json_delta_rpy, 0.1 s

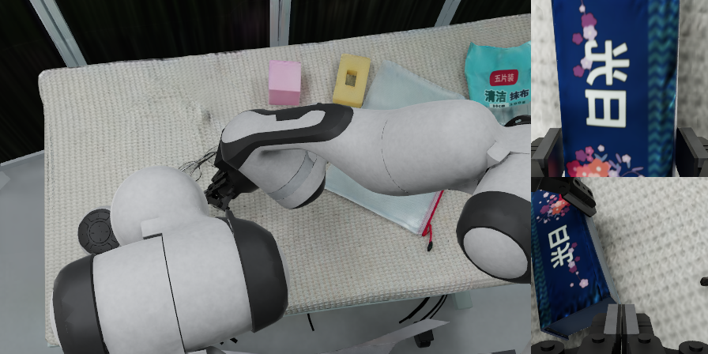R 430 235 81, -8 71 -70, 90 -25 -36, 1. L 383 377 29, 24 0 -97, -97 -1 -24, 55. Camera 44 170 1180, 35 -5 -93, -14 -99 0

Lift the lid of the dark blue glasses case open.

{"right": {"grip": 0.00}, "left": {"position": {"x": 6.8, "y": -3.1, "z": -0.4}, "rotation": {"roll": -0.1, "pitch": 0.1, "yaw": 2.0}, "grip": 0.17}}
